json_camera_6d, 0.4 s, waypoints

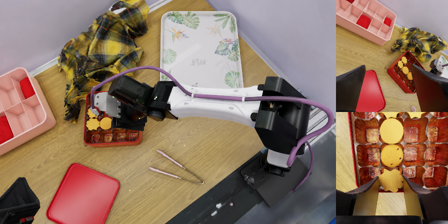R -126 28 698, -61 27 75, -5 -95 30, 42. L -321 172 432, -58 -65 49, 60 -75 -29, 84. Camera 752, -1 -29 -96
{"right": {"position": [-0.126, 0.028, 0.698], "rotation": [-0.790, -0.144, -0.596, -0.052, -0.953, 0.298], "gripper": 0.042}, "left": {"position": [-0.321, 0.172, 0.432], "rotation": [-0.555, -0.123, -0.822, 0.597, -0.747, -0.292], "gripper": 0.084}}

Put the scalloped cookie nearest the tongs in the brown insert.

{"right": {"position": [-0.126, 0.028, 0.698], "rotation": [-0.790, -0.141, -0.597, -0.055, -0.953, 0.298], "gripper": 0.057}, "left": {"position": [-0.321, 0.172, 0.432], "rotation": [-0.554, -0.122, -0.823, 0.598, -0.746, -0.292], "gripper": 0.084}}
